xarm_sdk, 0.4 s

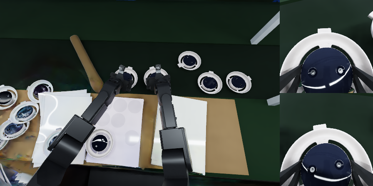R 682 -179 67, 68 14 -72, 20 -98 1, 87. L 672 7 67, 66 -25 -70, -36 -93 0, 87. Camera 304 -127 816, 35 5 -93, 6 -100 -3
right.set_servo_cartesian([682.3, -179.1, 66.5, 179.3, -44.1, 12.3])
right.set_gripper_position(739)
left.set_servo_cartesian([671.8, 6.7, 67.2, -179.6, -45.2, -21.1])
left.set_gripper_position(743)

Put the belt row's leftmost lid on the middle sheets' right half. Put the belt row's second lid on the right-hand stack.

right.set_servo_cartesian([633.7, -197.9, 68.2, 179.6, -44.3, 11.2])
right.set_gripper_position(676)
left.set_servo_cartesian([622.4, -1.5, 68.9, -180.1, -45.4, -24.9])
left.set_gripper_position(679)
